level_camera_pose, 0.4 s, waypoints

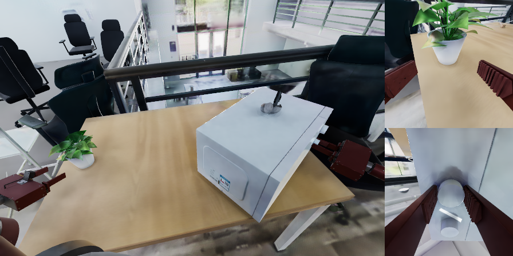R 516 530 506, -69 -1 73, -73 2 -69, 36. L -598 560 408, 31 38 87, 94 -1 -33, 92. Base. Head 23 40. Camera 646, -3 64 77, 100 4 0
R629633377431499573427502431036 L351640352531538587594499467092 B500500500 E500500

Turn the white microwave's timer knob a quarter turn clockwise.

R629633377431499573427500431063 E500499
